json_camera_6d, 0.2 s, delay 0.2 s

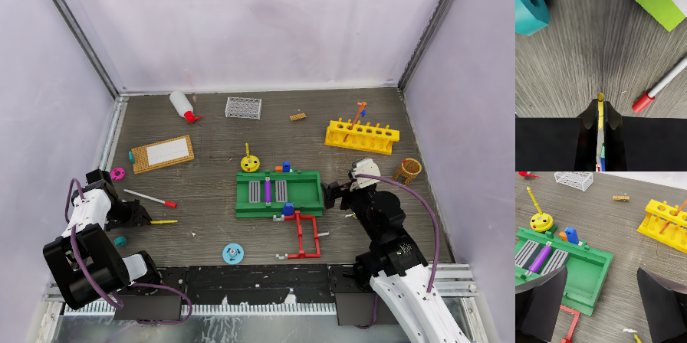R 216 23 841, -34 -71 62, 94 -32 14, 79. L -346 155 965, 4 40 91, -6 -91 41, 5. Camera 950, -3 -50 -87
{"right": {"position": [0.216, 0.023, 0.841], "rotation": [-0.096, -0.629, -0.772, 0.937, -0.319, 0.143], "gripper": 0.079}, "left": {"position": [-0.346, 0.155, 0.965], "rotation": [-0.997, 0.072, 0.015, -0.059, -0.912, 0.407], "gripper": 0.005}}

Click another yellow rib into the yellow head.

{"right": {"position": [0.216, 0.023, 0.841], "rotation": [-0.097, -0.629, -0.771, 0.937, -0.319, 0.143], "gripper": 0.079}, "left": {"position": [-0.292, 0.101, 0.934], "rotation": [-0.975, -0.178, -0.133, 0.139, -0.955, 0.263], "gripper": 0.000}}
